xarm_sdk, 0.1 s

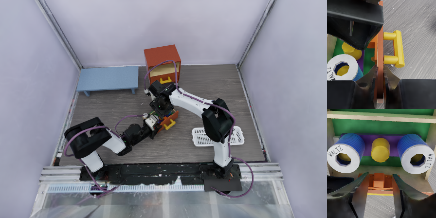R 297 -19 85, 23 21 -95, 67 -74 0, 32. L 238 1 69, 63 -75 -21, -77 -64 0, 8. Camera -164 -24 929, 51 0 -86, -1 -100 -1
right.set_servo_cartesian([296.8, -19.1, 84.6, 180.0, -18.2, 42.4])
right.set_gripper_position(302)
left.set_servo_cartesian([237.5, 1.4, 69.3, 179.0, -78.1, -49.2])
left.set_gripper_position(74)

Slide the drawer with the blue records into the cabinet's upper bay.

right.set_servo_cartesian([315.9, -2.7, 89.7, 179.6, -23.6, 42.6])
left.set_gripper_position(0)
